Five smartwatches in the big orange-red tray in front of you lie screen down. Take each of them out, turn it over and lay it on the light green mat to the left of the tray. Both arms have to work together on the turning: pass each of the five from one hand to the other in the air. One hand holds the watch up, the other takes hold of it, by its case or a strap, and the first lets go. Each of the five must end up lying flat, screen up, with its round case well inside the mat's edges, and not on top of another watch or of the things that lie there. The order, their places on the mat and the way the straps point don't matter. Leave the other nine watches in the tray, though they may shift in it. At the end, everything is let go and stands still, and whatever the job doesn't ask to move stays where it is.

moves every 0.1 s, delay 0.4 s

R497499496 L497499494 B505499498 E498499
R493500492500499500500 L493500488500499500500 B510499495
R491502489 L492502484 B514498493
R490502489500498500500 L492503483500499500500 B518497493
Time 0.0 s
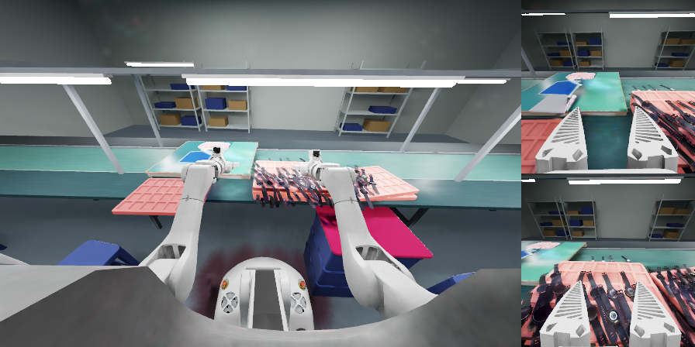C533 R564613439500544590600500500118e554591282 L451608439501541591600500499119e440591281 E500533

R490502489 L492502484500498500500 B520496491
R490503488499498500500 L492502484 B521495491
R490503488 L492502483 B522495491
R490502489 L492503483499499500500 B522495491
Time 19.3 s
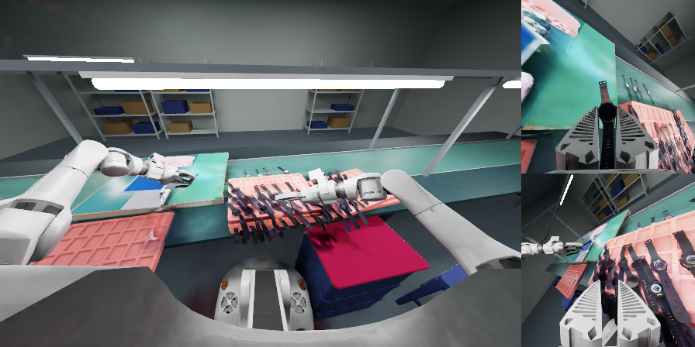C533 R528619374427555540568553551037e610581266 L398622419528572563587453515041e390547287 E500533

R536527486510496482500 L485530509498501516490
R526528487508497486500 L492535503498500513490
R518528488505498489500 L498534501498500510490
R512521493504499493500 L500526500499501507490
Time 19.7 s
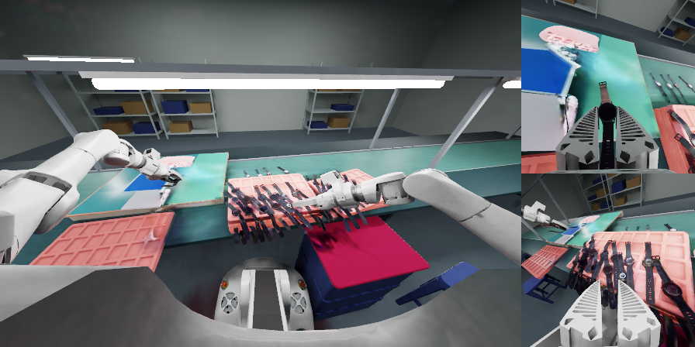C533 R547624371443567548577521561037e621572255 L379628424505580560597482515041e393540295 E500533

R508514497503499496500e498504489 L501519500499500505490
R503507499e497505495 L497510500499500504490
L499504500
L498499501
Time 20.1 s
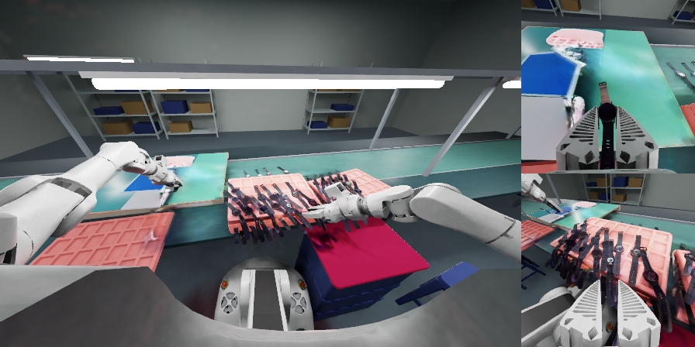C533 R556634367453571553577503564037e625569246 L378640425494581558599496515041e396544298 E500533

hold
hold
hold
hold
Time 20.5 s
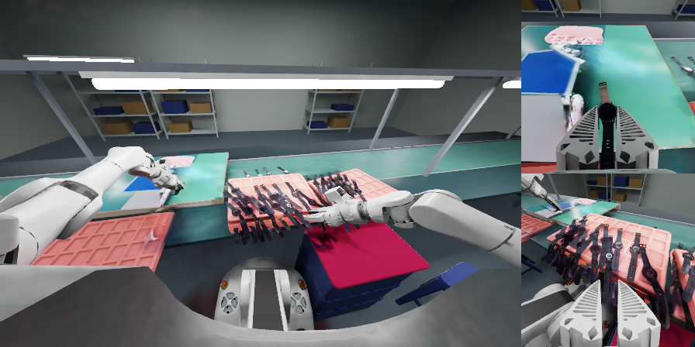C533 R557636367454571554576501565037e624569244 L377643424492582557599499515041e397546299 E500533

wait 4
R498508502 L500507500
R496514504 L500513500
R498511507501502500500 L501516498
R500504507 L501510498
R499504504 L501508498
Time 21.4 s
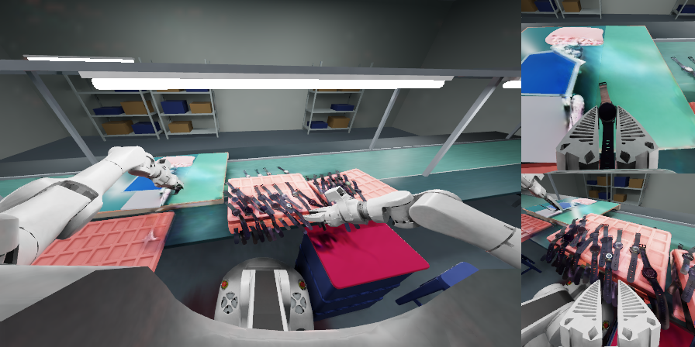C533 R556638366454571553576501565037e624570244 L377643425491581558599500515041e397546299 E500533

R500506504 L500509498
R500506504 L500509498
R500504504 L501508498
R499504504 L501507499
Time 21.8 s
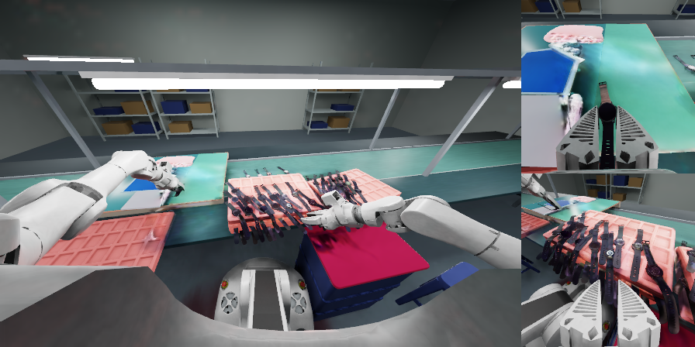C533 R555642367455571554577501564037e622572245 L377647425491581558599500515041e398547300 E500533

R500505504 L501508499
R500504504 L500507499
R500502503 L501504499
R501500503501501500470 L501502499500500500514
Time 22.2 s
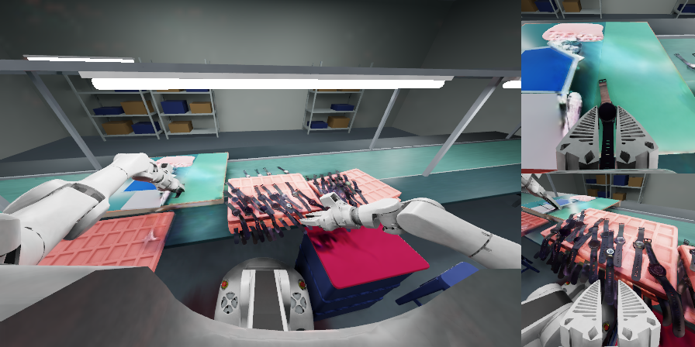C533 R554644368455571554577501564037e621573245 L377649425491581558599500515041e399547300 E500533

R502500503500501500470 L501501499500500500512
R501500501500501500487 L500500499500500499509
R501500500500501500492
R500501499500500500492
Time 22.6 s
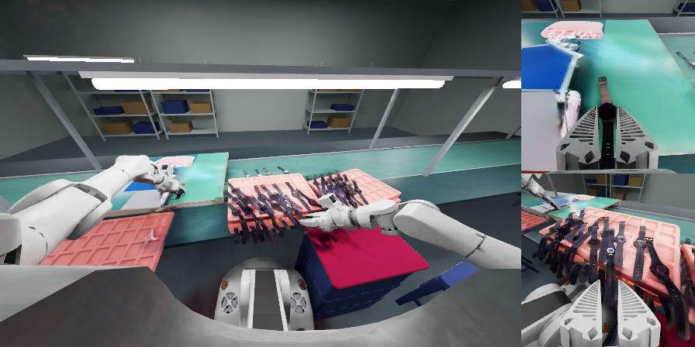C533 R554646369455571555577500563021e621574246 L377651425491581557599500515043e400548301 E500533

R500500499500500500492
hold
hold
hold
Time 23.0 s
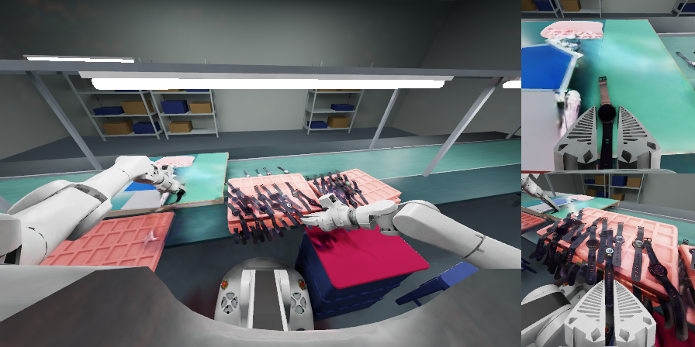C533 R554646369456571555578500563017e621575246 L377651425491581558599500515051e400548300 E500533

hold
R499496499 L500496500
R498492498 L500492500
R495481497498500502490 L501481500501499497508
R493473495497501504490 L500473500502499494508
R489461496496502508490 L502466497503499491505
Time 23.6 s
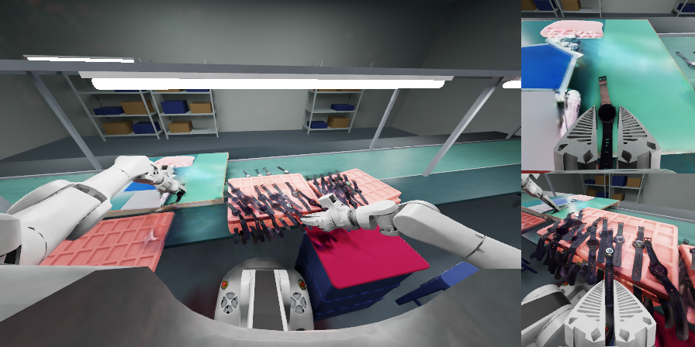C533 R554645369456571555578500563017e621574246 L377651425492581558599499515051e399547300 E500533

R485456494495502511490 L507460496503499487500
R479457498493503515490 L516462492504498483500
R473459501491504519490 L525463490505497480500
R468467509490506521490 L536478483504498479500
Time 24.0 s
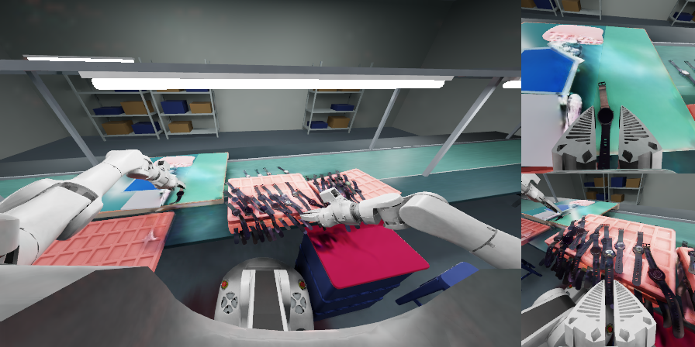C533 R551634367452570553579508561017e621574247 L378640426498580561598490516059e395546296 E500533

R463475512490506521490 L545489480504498478500
R455484513489505522490 L553498476504498478500
R452489515489506523490 L559505474503499478500
R451491515489506524490 L561508474504499477500
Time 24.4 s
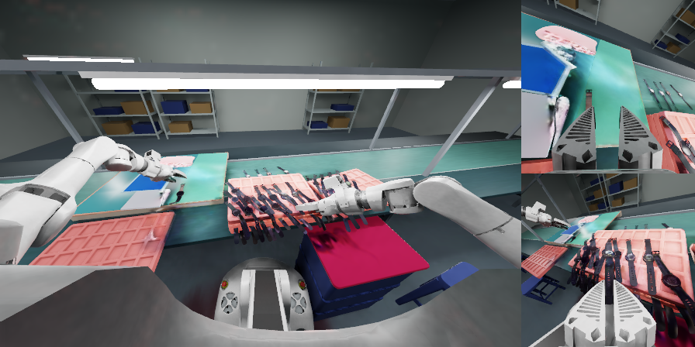C533 R540619366438562548576536554017e617578253 L389622424519571568590460517059e390547287 E500533

R450491515490506524490e468521509 L561505476504498477500
R449491516490506524490e466520507 L562505476504498476500
R451491516489506523490 L563502478505498476500
R450491515488506524490 L563499478505498476500
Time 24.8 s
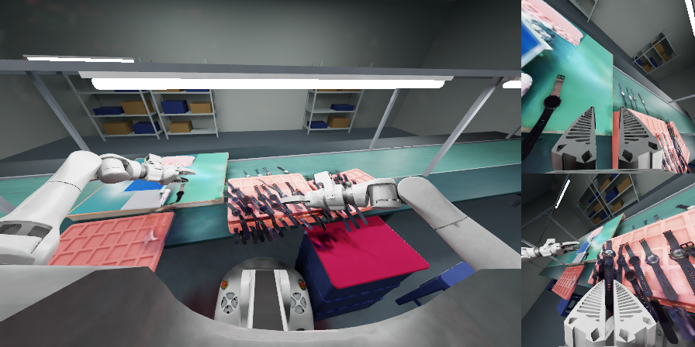C533 R521615370423547543564566540017e605587259 L411616417538554575571431514059e390560273 E500533

R449491514489506524490 L563496478505498475500
R450491513489506523490 L560496480506497476500
R451490513489506523490 L557495481506497476500e542537472
R458491512491505520490 L548496484504498480500
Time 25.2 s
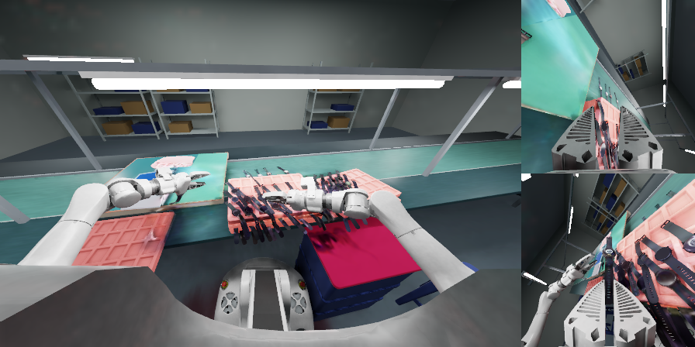C533 R501613375414528544540589522017e591595261 L436614409551533579543410509059e397577260 E500533

R465493510492504517490 L539497487503498484500
R476494508495503512490 L528497491503499489500
R482495505497502508490 L519500493502499493500
R491496504498501504490e486501500 L508501497500499497500
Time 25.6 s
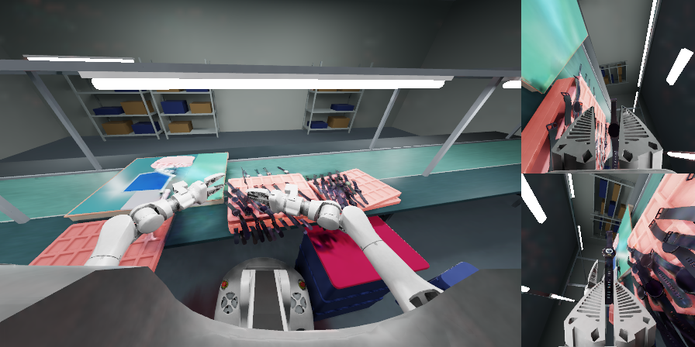C533 R482611379413508548513599506017e576600261 L458611402555509583512401503059e409590250 E500533

R496497502e491500501 L504502498
hold
hold
hold
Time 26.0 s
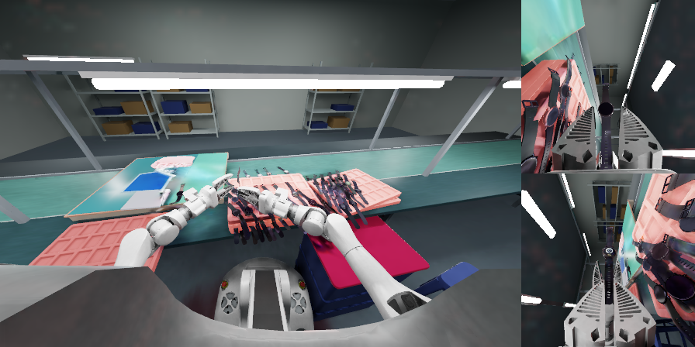C533 R475610381413500550500600500017e568601261 L466610400555500584500400500059e416594247 E500533

hold
hold
hold
L504500506
L507500511
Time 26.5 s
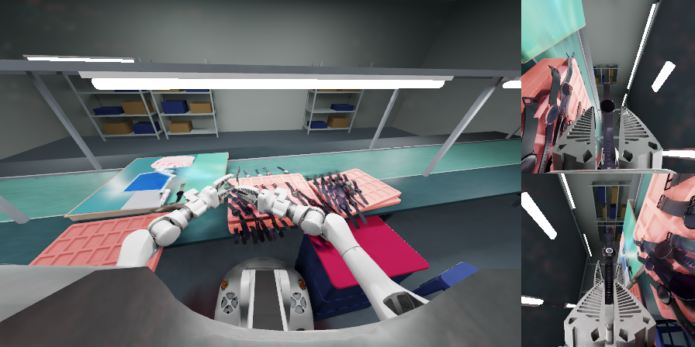C533 R475609381413500550500600500017e566601261 L467610400555500584500400500059e417595247 E500533

L508501513
L504502508
L503502507
L504502507
L504501507
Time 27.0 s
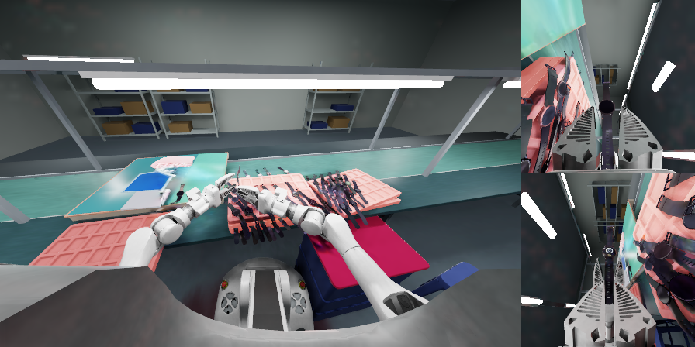C533 R475609381413500550500600500017e566601261 L469610403555500584499400500059e418595249 E500533

L504502506
L504502506
L504502506
L503502505
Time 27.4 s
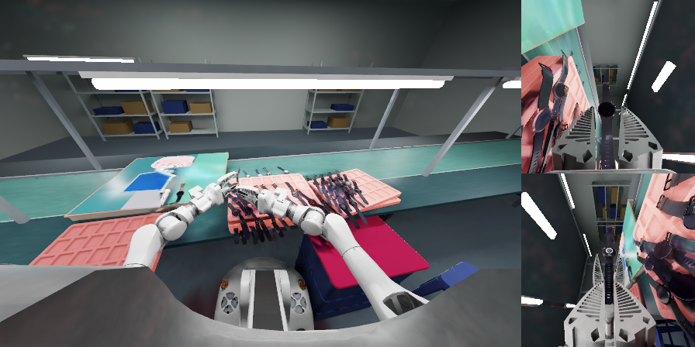C533 R475609381413500550500600500017e566601261 L470610405555500584499400500059e419595251 E500533

L502502503500500501472
L501502502500500501472
L501501501500500500488
L500501500500500500490
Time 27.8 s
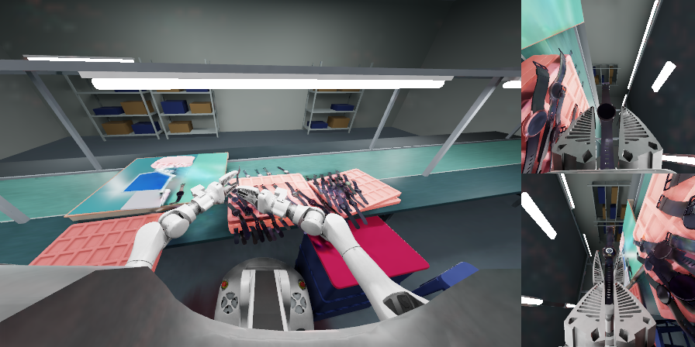C533 R475609381413500550500600500017e566601261 L471609407555500584499400500059e419595253 E500533

L500500500500500500490
L500500500501500500490
hold
hold
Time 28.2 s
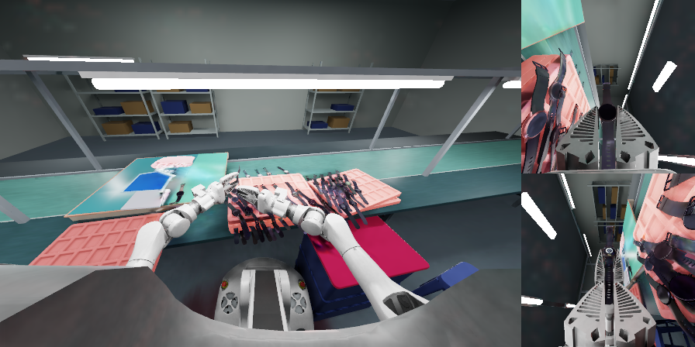C533 R475609382413500550500600500017e566601261 L472610407554500584500400500041e419595254 E500533

hold
hold
R500500500500500500523
R500500500500500500523
R500500500500500500517
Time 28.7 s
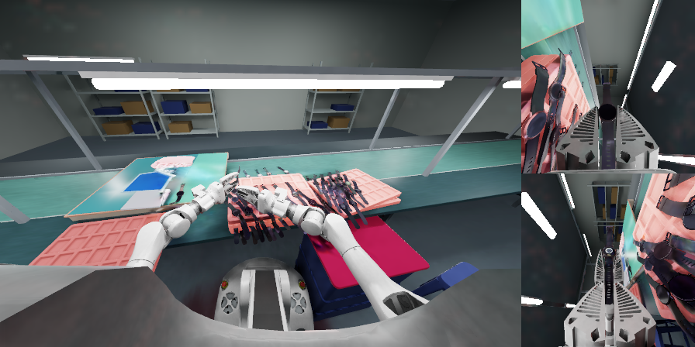C533 R475609382413500550500600500017e566601261 L472610407554499584500400500041e419595254 E500533

hold
hold
hold
hold
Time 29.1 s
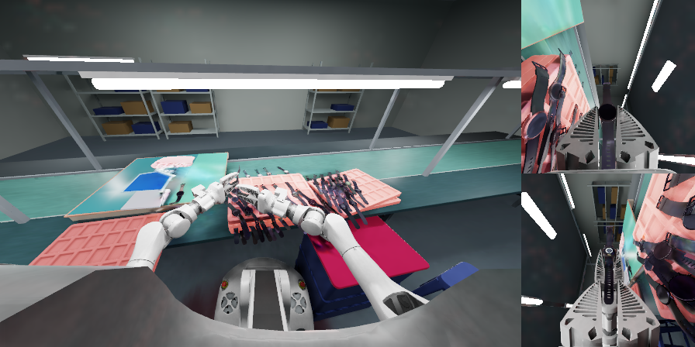C533 R475610382413500550500600500037e566601261 L472610408554499584500400499041e419595254 E500533

R505500497501500499500 L496500500499500501490
R509500495502500497500 L493500499499501502490
R521502492504499494500 L483499500499501506490
R530504490505497491500 L476500502498501510490
R543506491507496486500 L465500507497501515490
R552508491508496483500 L458500511497502518490
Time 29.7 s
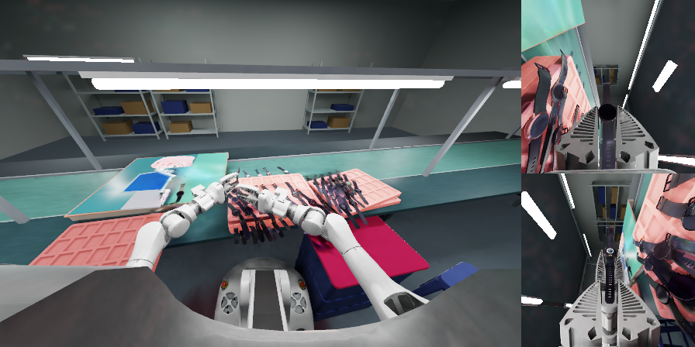C533 R476609381414501550501600501037e569600261 L470611408554501584501400500041e418594254 E500533

R560511492510495480500 L450499516496502522490
R564513493511494477500 L445503520495502525490
R566510497512494477500 L442502523495501527490
R566509498512494477500 L441503524495501527490e477466533
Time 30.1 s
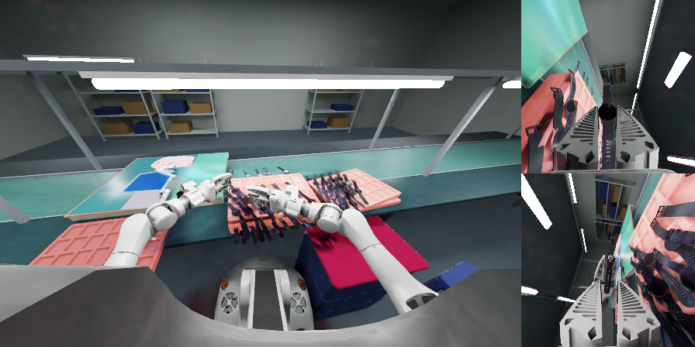C533 R492610378412511547518598511037e580598261 L457613410554515583521402504041e410589258 E500533

R567510498512494477500 L441501524496502526490
R567509497512494477500 L442500524495502526490
R567510497512494477500 L440497525495501526490
R567511497512494477500 L439496526496501526490
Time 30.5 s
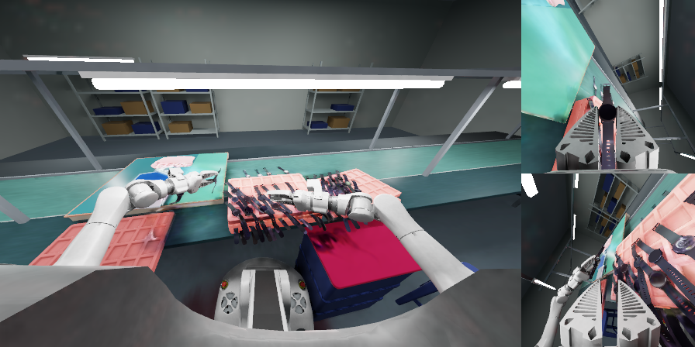C533 R518616376416531544546585528037e599591262 L434616419545541580555417511041e399576269 E500533

R567510498512495477500 L441496526496501525490
R567510497511495477500 L443496525496501524490
R563513496511494478500 L454502522497501522490
R561516496511494478500 L462508519498501521490
